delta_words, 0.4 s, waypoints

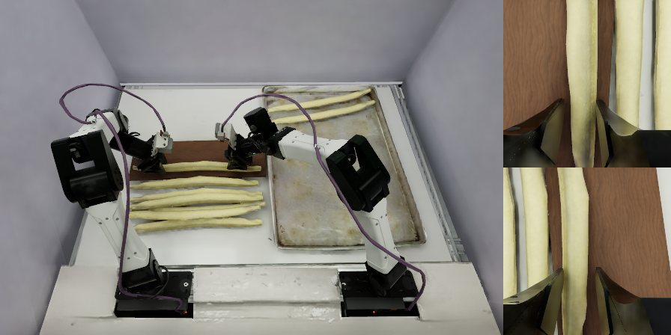R -68 803 483, -81 58 6, 5 -2 100, 35. L -285 816 476, 68 73 5, 9 -1 -100, 35. Camera 859, 1 87 50, 100 -1 0

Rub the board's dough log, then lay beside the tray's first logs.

R right 5 down 11 near 4 tipnear 1 cw 1 tipright 1 close 1 L left 1 down 2 tipaway 0 close 1
